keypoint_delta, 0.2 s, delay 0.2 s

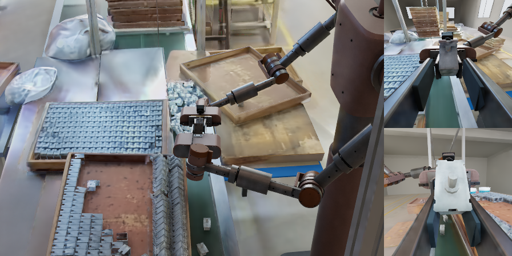R 26 1107 1515, -4 -27 -96, -100 2 4, 21. L 24 1092 1488, 6 17 98, 100 0 -6, 32. Camera 1312, 0 59 81, 100 0 0

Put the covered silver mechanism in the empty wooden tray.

R513508547481517498522516496 L512500464506503505457507495
